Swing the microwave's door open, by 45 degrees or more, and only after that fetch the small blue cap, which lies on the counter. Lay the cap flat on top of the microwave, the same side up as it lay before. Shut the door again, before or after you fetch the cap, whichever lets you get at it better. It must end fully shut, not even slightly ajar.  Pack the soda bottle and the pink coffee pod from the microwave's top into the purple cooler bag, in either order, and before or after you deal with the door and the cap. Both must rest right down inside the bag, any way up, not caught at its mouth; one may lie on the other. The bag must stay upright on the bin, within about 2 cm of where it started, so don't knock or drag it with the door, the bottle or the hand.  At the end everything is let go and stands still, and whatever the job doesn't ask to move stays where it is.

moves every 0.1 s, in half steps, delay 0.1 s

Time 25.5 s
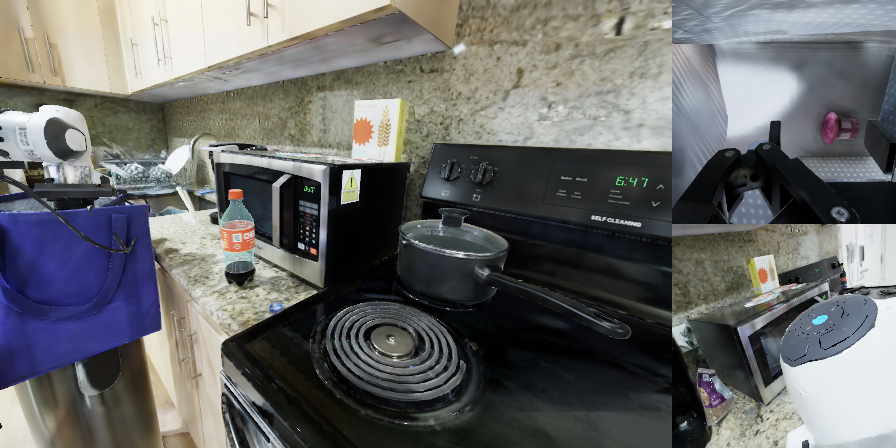C516 R341571407503599488428494431063e366447314

R510350500526506509500
R508348498524508509500
R506348498524510509500
R506346496522510507500
R504346494520512508500
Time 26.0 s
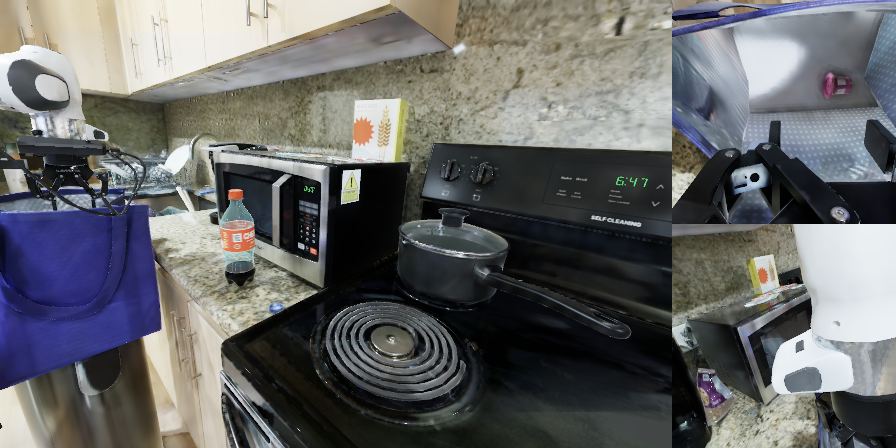C516 R342544410495600502422497437063e360438297

R506390490514506504500
R506430490510502502500
R506468494506498500500
R506490496
R508498496
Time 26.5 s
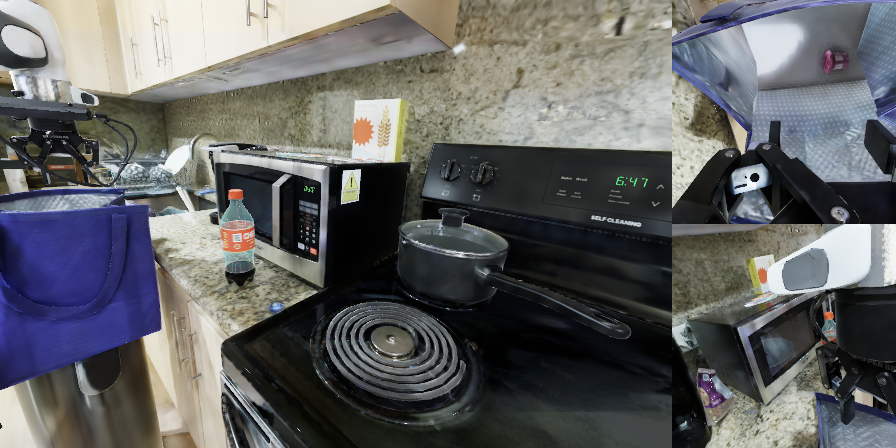C516 R341531409494600508419500441063e356436288

R508498498
R506494498
R504494500
R502494500
R500494500
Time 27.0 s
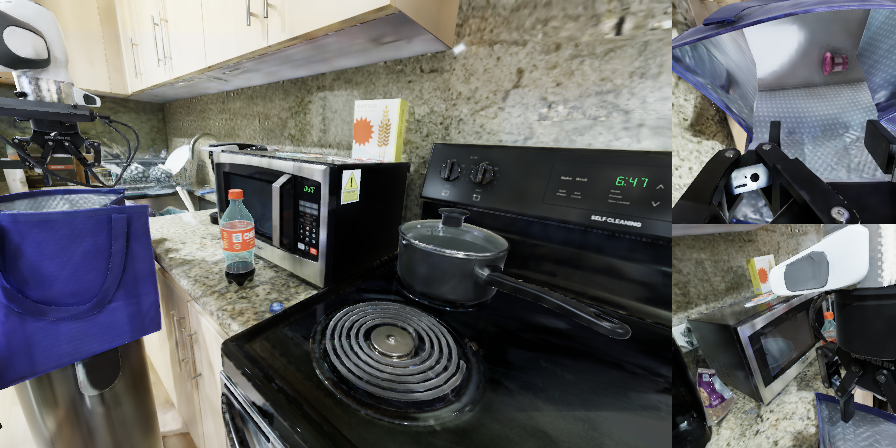C516 R342531408493599508420499440063e355435287

hold
hold
hold
hold
hold
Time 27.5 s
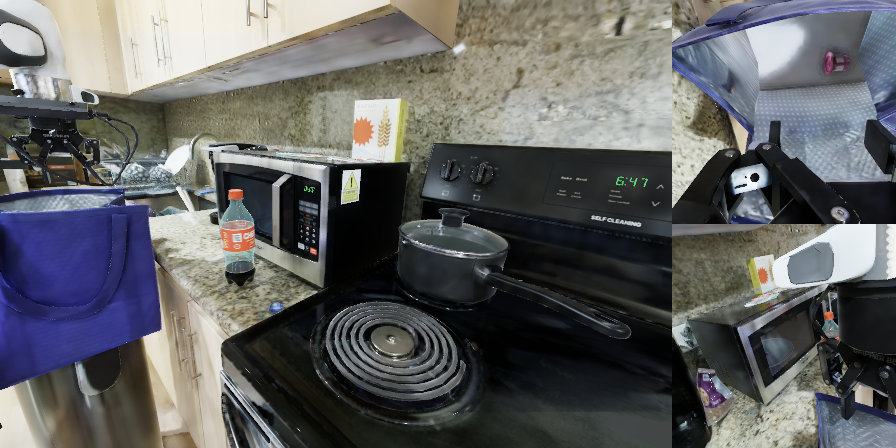C516 R342530408494599508420500440063e355435286

hold
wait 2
R526490497500504502500
R554480493502508502500
R580468488502510502500
R574470484502510500500
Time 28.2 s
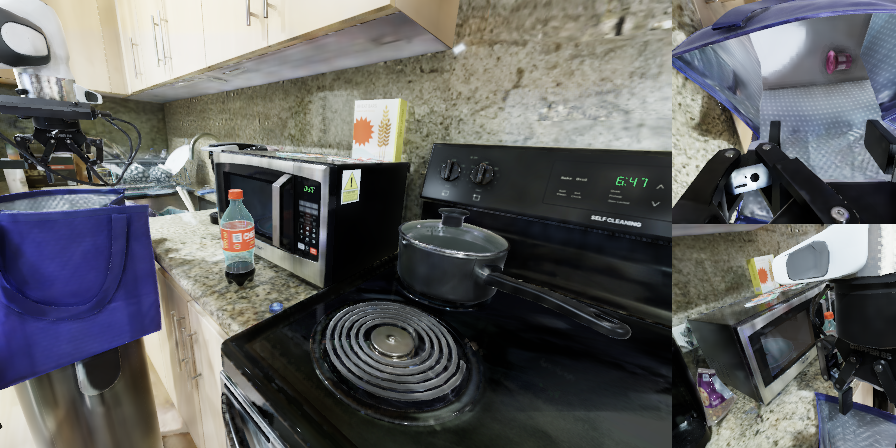C516 R347528409493599510419500442063e355435285

R575468478500510500500
R573466472500510500500
R581462470500512500500
R567468472498510500500
R569470472498510500500
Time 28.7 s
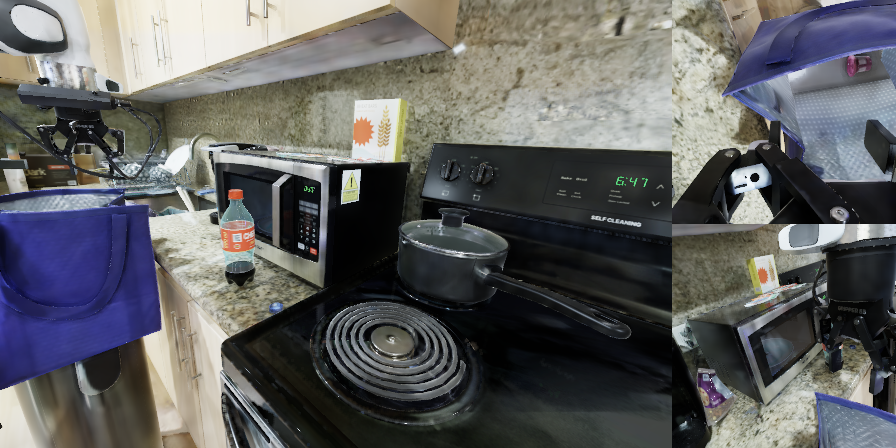C516 R362522407494599513415502448063e354434281

R573474472498510502500
R583472470498512502500
R567478472498510502500
R571480474498510502500
R573482474498510502500
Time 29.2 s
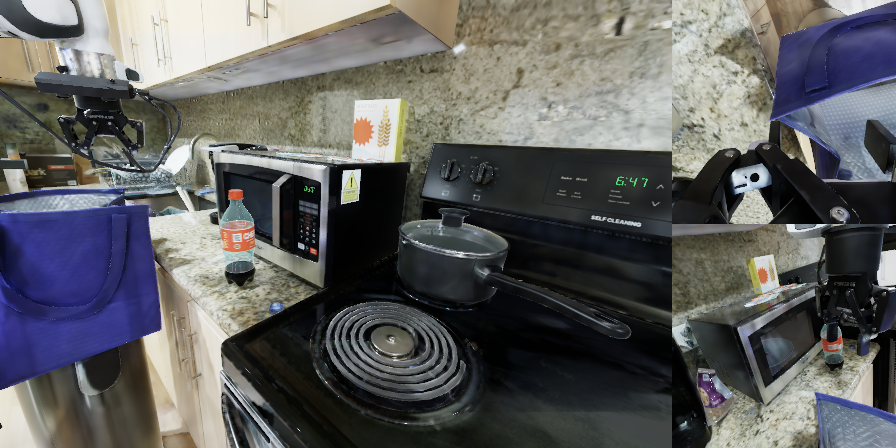C516 R376518404494599515411502454063e354434278

R583482472498512502500
R567484474498510502500
R569486474498510504500
R573488476498510504500
R583490474500512504500
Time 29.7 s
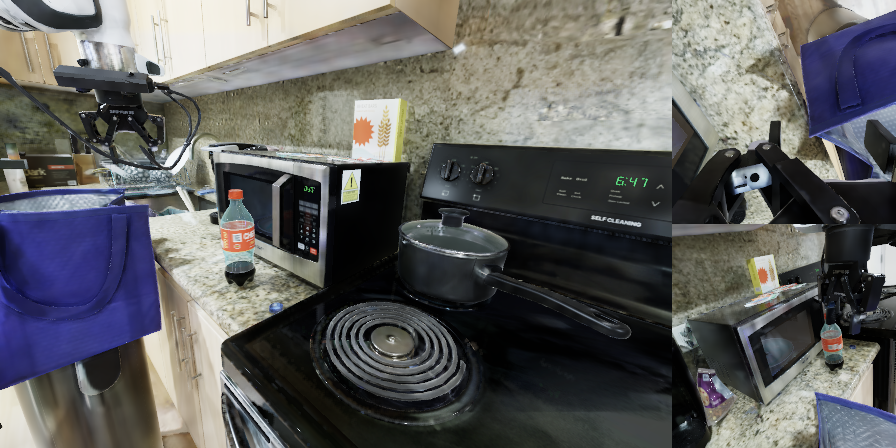C516 R390516402495598518408502461063e355434277

R567492478498508504500
R572492480498510504500
R574492482500510502500
R584492484500512504500
R570494488500510504500
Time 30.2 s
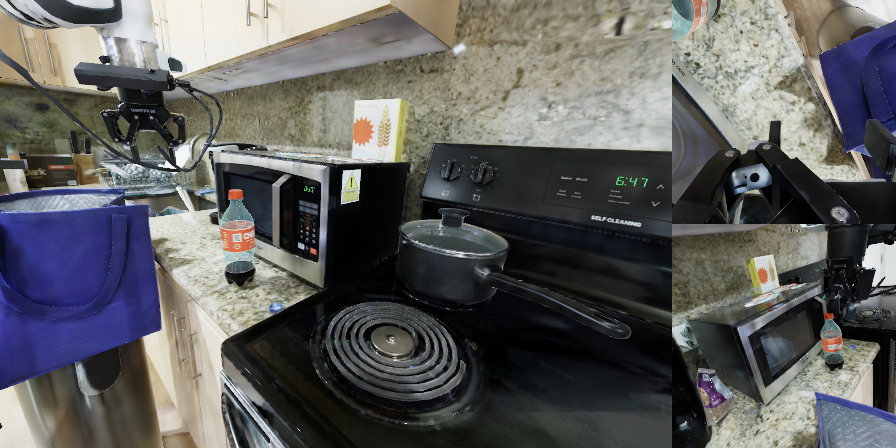C516 R405515397496598519405502468063e357434277

R576494492500510504500
R580494496500510504500
R592496496500512504500
R576498500500508504500
R582500500500510504500
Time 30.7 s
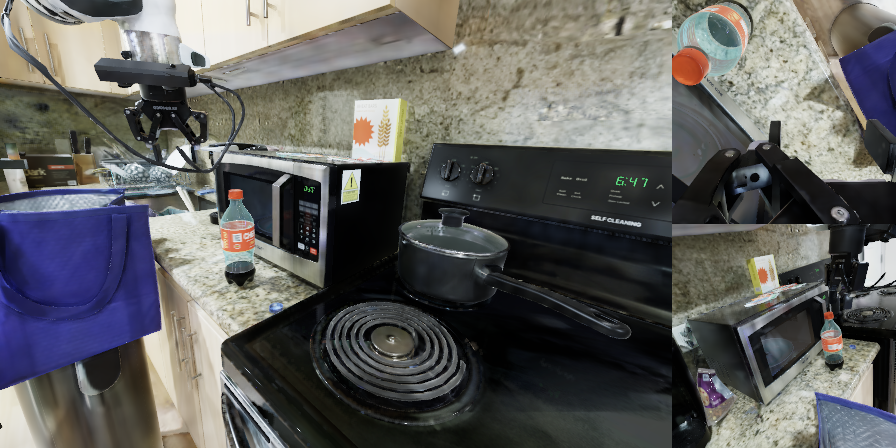C516 R419513394497598521403502476063e359434278

R584500502500510504500
R590498500502510504500
R580500502500508504500
R574500504500508504500
R562502506500508504500
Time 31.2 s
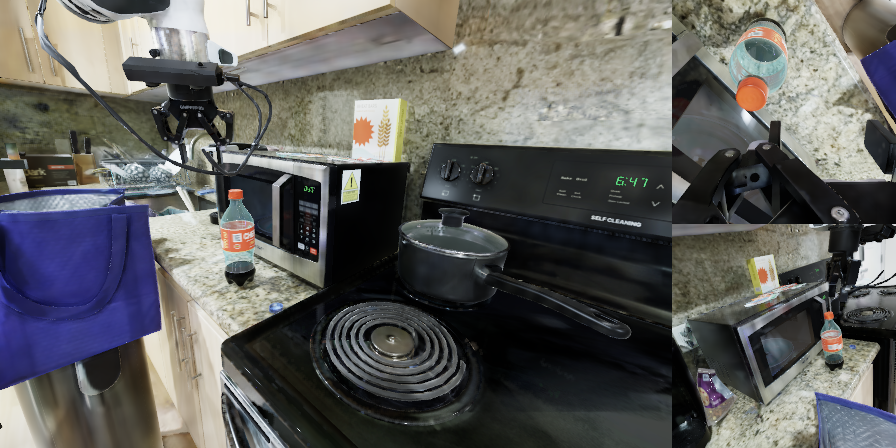C516 R433513391498597523402502483063e363434280

R556502507500506504500
R550502507500504504500
R544502507500504504500
R538502509
R532502509
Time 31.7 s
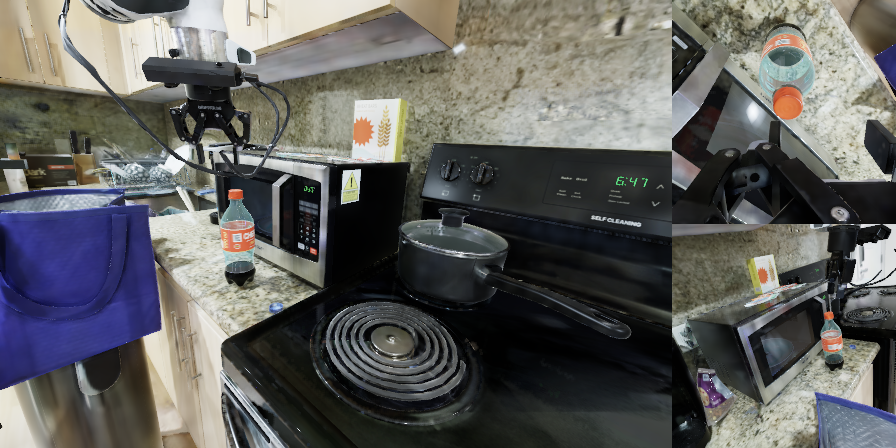C516 R441513390498597524401501487063e366435282

R530504507498502502500
R528504507
R530504505498502502500
R526504505
R522504507
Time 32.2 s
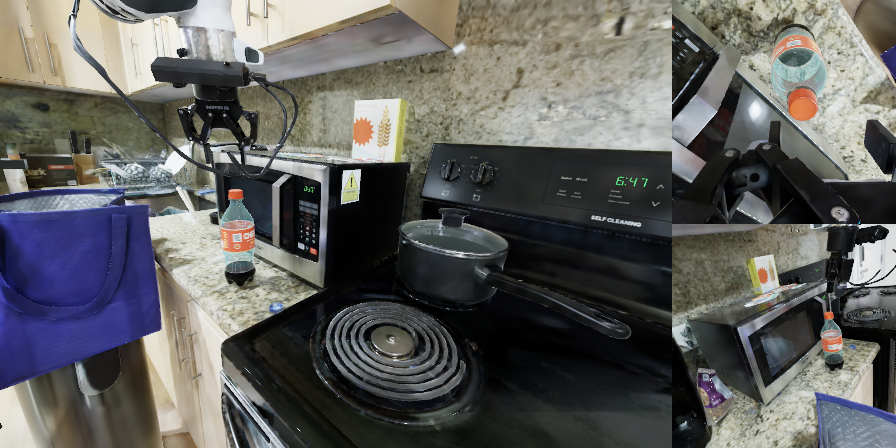C516 R444512390498597525401501488063e368435282

R516506508
R512506508
R512506508
R512506508
R510506508
R508504504
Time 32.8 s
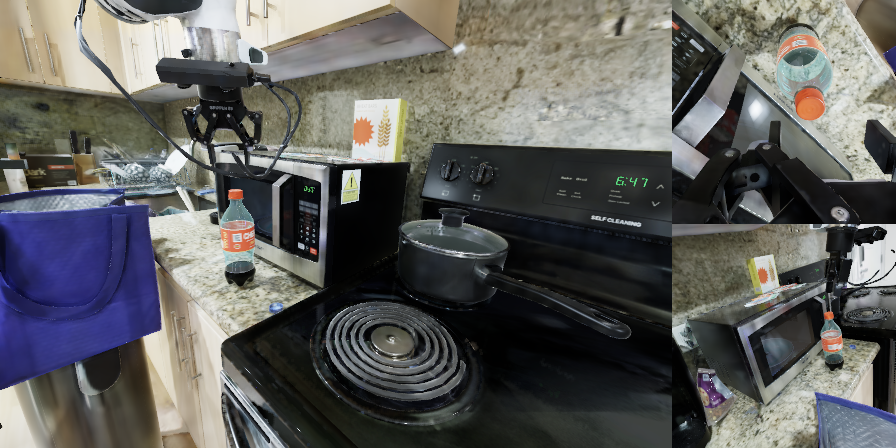C516 R446513391498597525401501489063e369435283

hold
hold
R496498496
R496498496
R496498496
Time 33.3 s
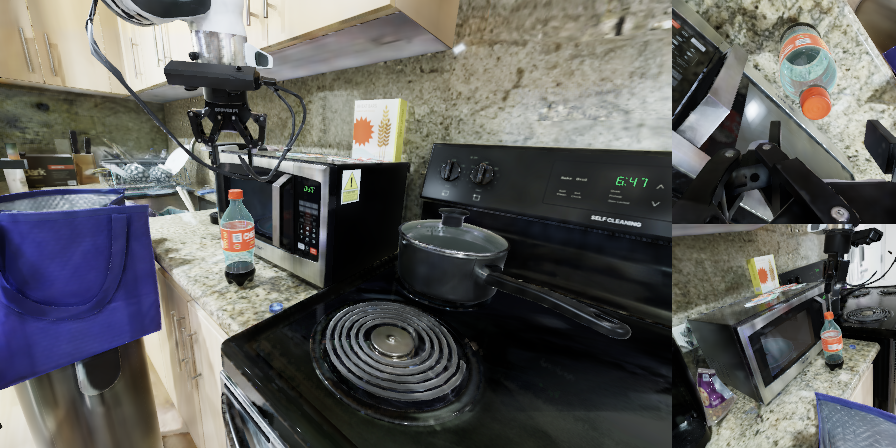C516 R446513391497597524401500488063e370436285

R498500496
R498500496
R500498496
R498498496
R498498496
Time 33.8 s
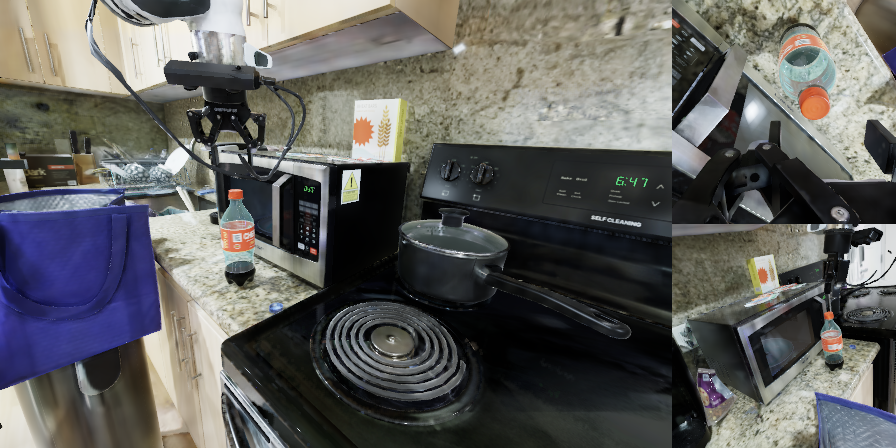C516 R446513391497597524401500488063e370436285

R498498496
R498498496
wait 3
R498504498
R498504498
R496530506
R494552512
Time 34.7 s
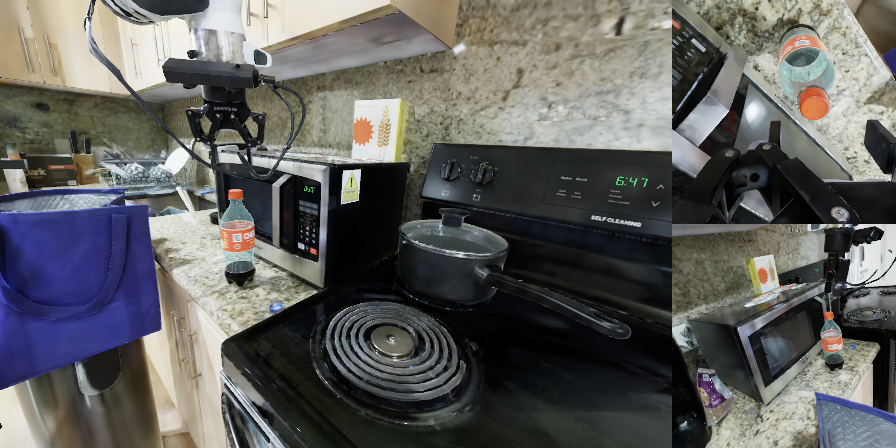C516 R446513391497597524401500488063e370436285

R494552514
R498556520
R503552524
R505548526
R505542524
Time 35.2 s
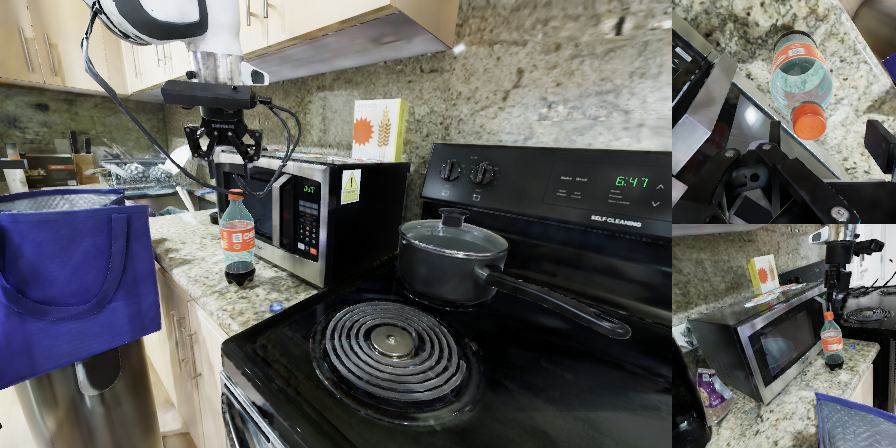C516 R444522391497597523401499488063e371436285

R507536524
R507530522
R507528522
R507526522
R505526522
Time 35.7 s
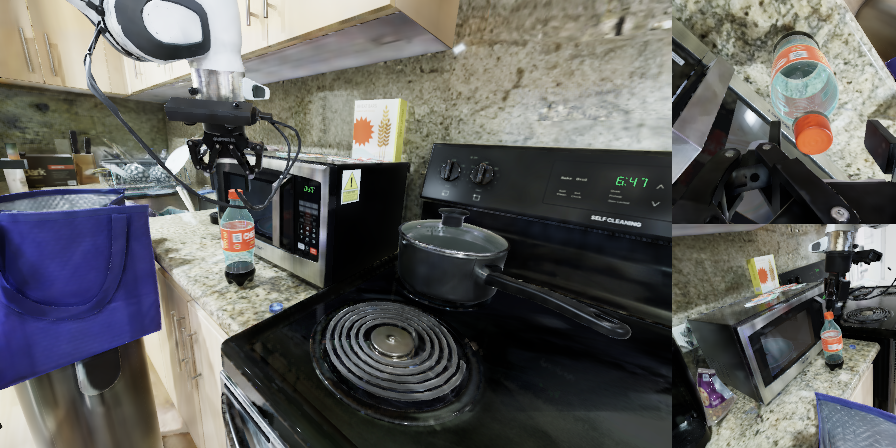C516 R444527392497597523401499488063e372436287

R505524522
R504520520
R506514520
R506510518
R506506518
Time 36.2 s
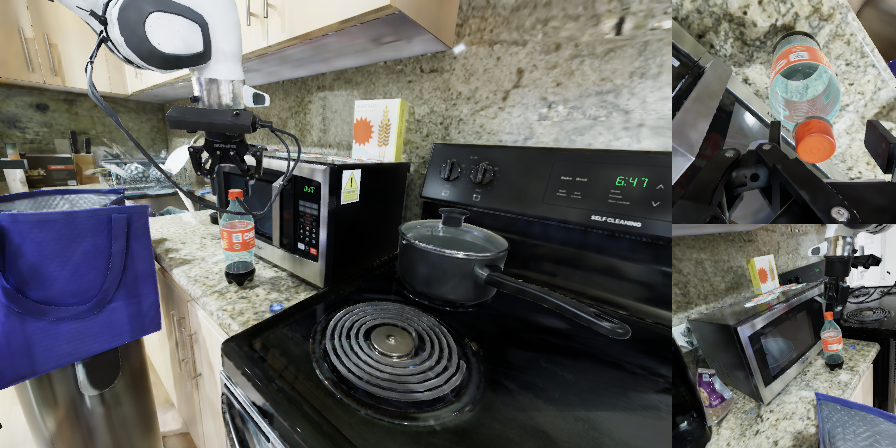C516 R444529393497597523401499488063e373437288

R506506518
R506506518
R506506514
R504506510
R506502506
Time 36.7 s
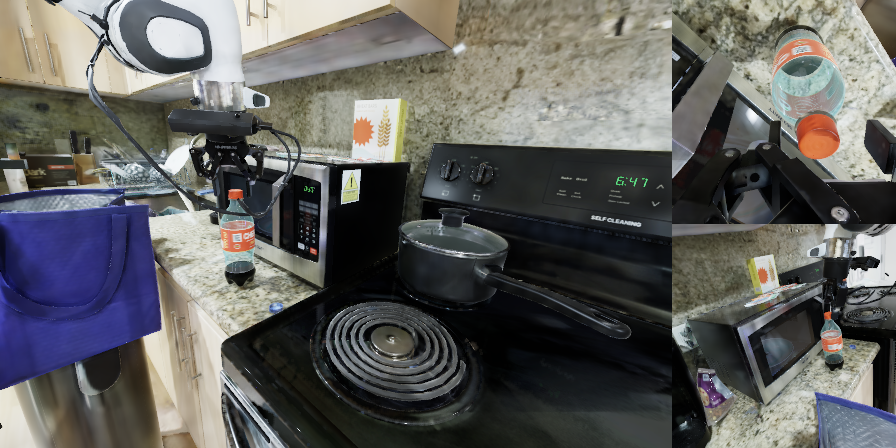C516 R444530395497597524401500488063e373437288

R506498502
R504496500
R504496500
R502496500
hold
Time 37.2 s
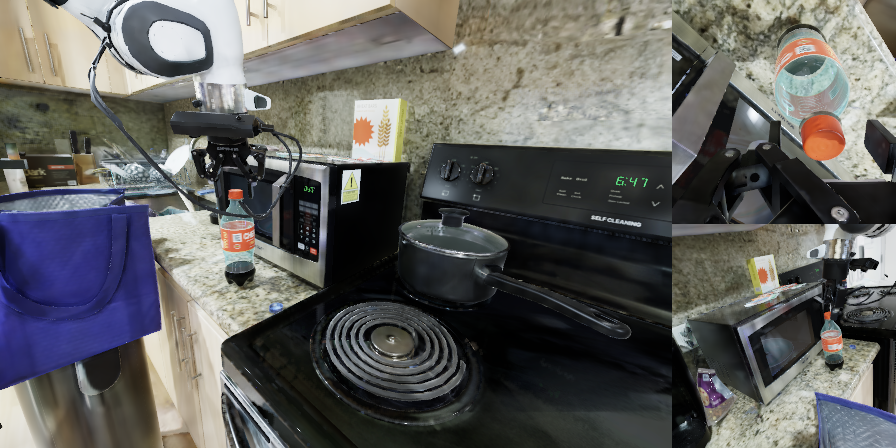C516 R445530395498597524401501489063e374437289

hold
hold
hold
hold
R498500500500500502460
R498500500500500502460
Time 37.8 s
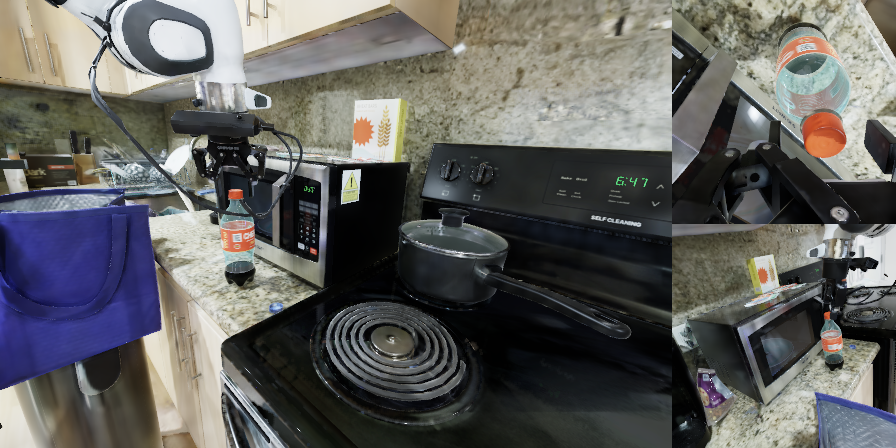C516 R445530395498597524401501489060e374437289

R498500500500500502460
R498500500500500502460
R498500500500500502461
R498500500500500502470
R498500500500500502470
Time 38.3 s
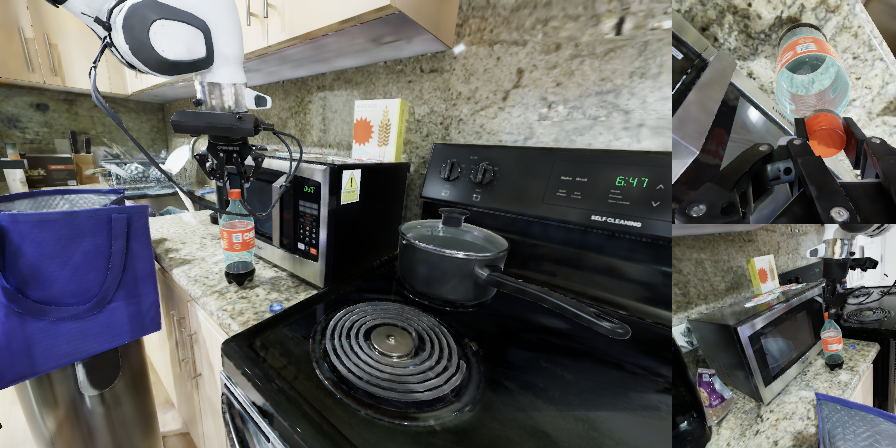C516 R445530395498597524401500489030e374437289

R498500500500500502470
hold
hold
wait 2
R494462500
R488424502
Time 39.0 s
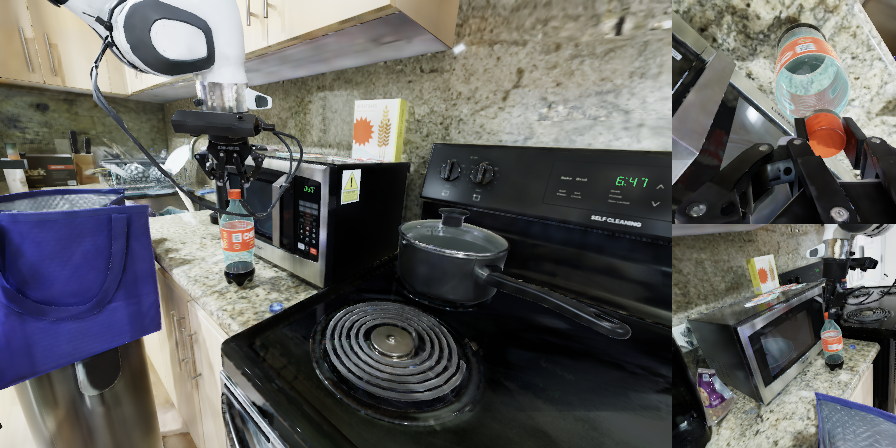C516 R445530395497597524401499489030e373437288

R456396511500494498490
R422380518502490498490
R390382521502488496490
R371388523502486496490
R364396521502486496490
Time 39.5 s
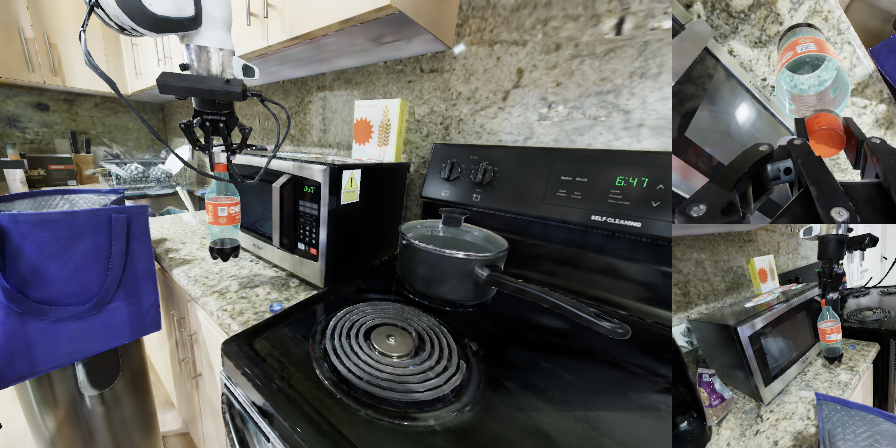C516 R432512399494597523402498481030e368436285

R366402521502486496490
R372404519502486498490
R376404521502486498490
R378404521502486498490
R379404523502486498490
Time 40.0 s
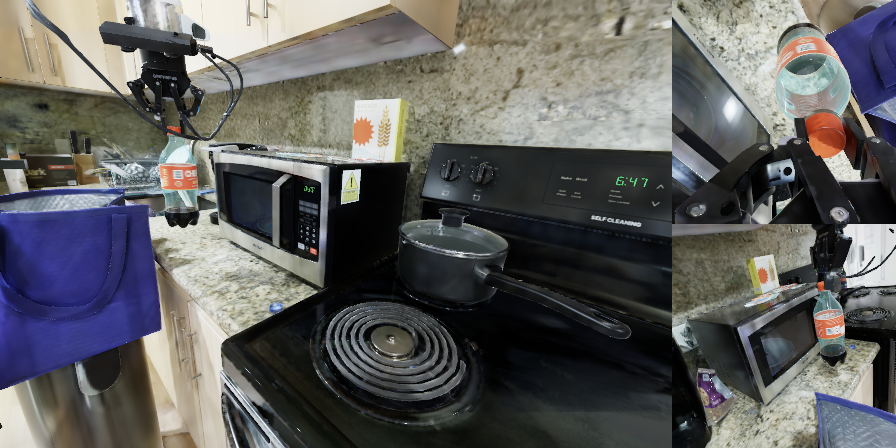C516 R406495404491597522405499469030e361434281

R389420523502488498490
R399436522502490498490
R408450520502490498490
R438466516502494498490
R438476516502494498490
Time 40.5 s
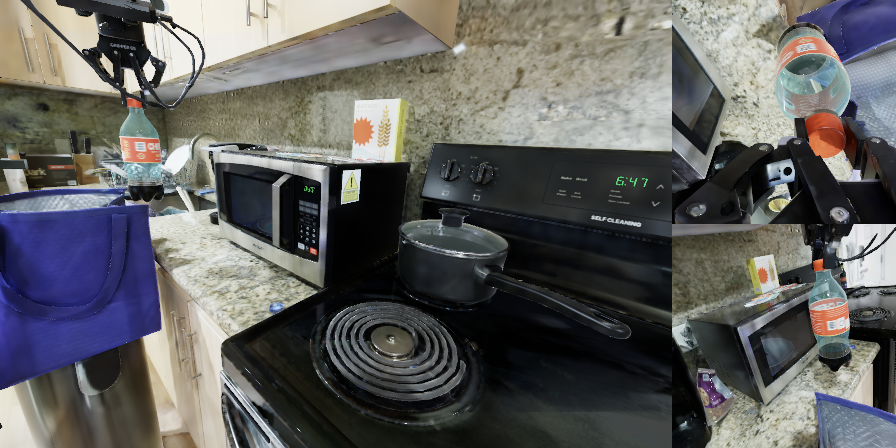C516 R386484408489597521408499460030e357434280

R432482518502492498490
R418484520502490498490
R432486518502492498490
R428488520502492498490
R429490522502492500490
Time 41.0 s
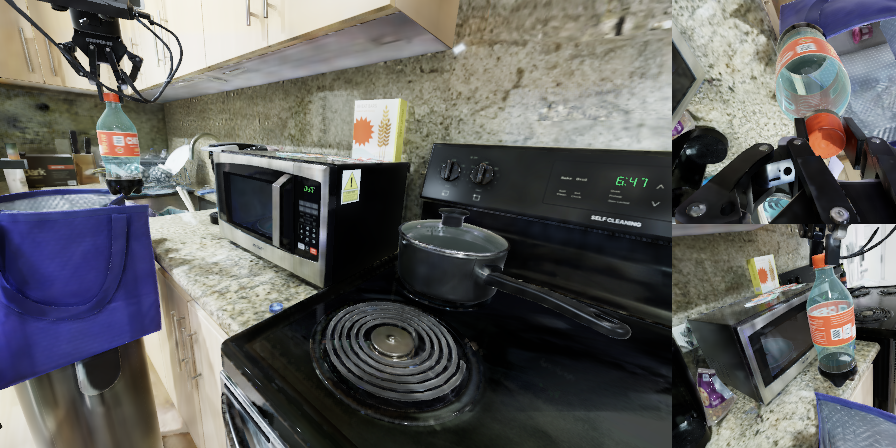C516 R373483410488597520412499453030e356434280

R419492526502490500490
R435494522502492500490
R431492524502492500490
R429492526502492498490
R417492530502490498490
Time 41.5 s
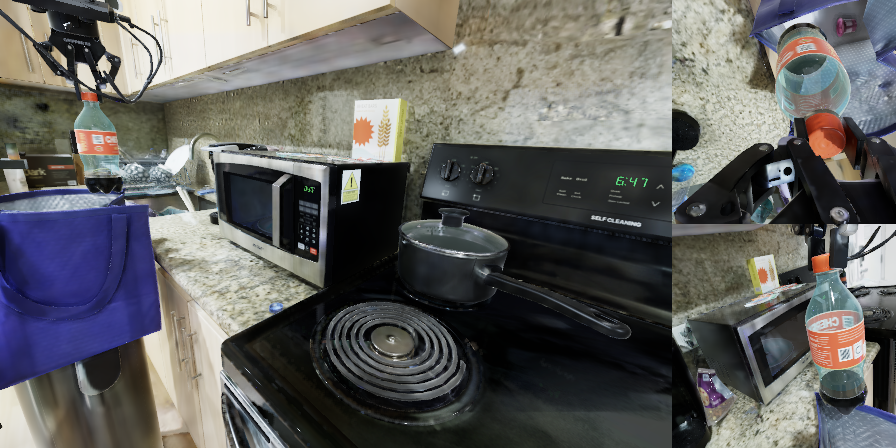C516 R358483413486597519416498446030e355434282

R435492526502492498490
R433492526504492496490
R433492528504494496490
R433492530504494494490
R427504532504498494490
